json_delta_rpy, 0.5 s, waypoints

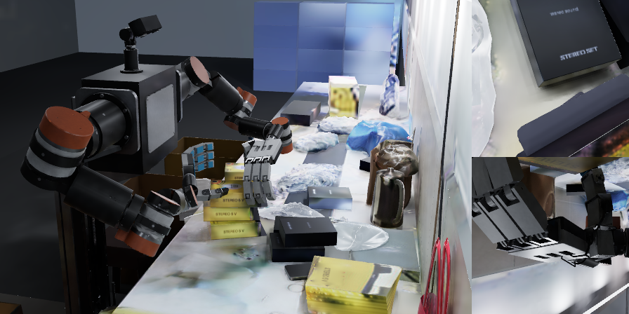R 237 171 220, 89 45 -3, 36 -74 -56, 141, tips -101 -33 150, -164 -200 127, -133 -217 126, -105 -236 123. L 348 279 157, 20 16 -97, 41 -91 -7, 113, tips -102 41 146, -146 188 137, -109 192 140, -70 191 140. Camera 777 -1697 908, -24 92 -30, 97 25 0

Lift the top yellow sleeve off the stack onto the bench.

{"right": {"position": {"x": -0.7, "y": -3.9, "z": -4.2}, "grip": 1.00, "thumb": {"thumb_x": -0.7, "thumb_y": -0.4, "thumb_z": -0.1}, "index": {"index_x": -0.3, "index_y": -0.3, "index_z": -0.2}, "middle": {"middle_x": 0.0, "middle_y": 0.1, "middle_z": 0.1}}, "left": {"position": {"x": -9.3, "y": 12.7, "z": -0.5}, "rotation": {"roll": -0.1, "pitch": -0.2, "yaw": 10.0}, "grip": 0.76, "thumb": {"thumb_x": 0.4, "thumb_y": 0.6, "thumb_z": -0.2}, "middle": {"middle_x": 0.1, "middle_y": -0.2, "middle_z": 0.1}, "ring": {"ring_x": 0.1, "ring_y": -0.2, "ring_z": 0.0}}}
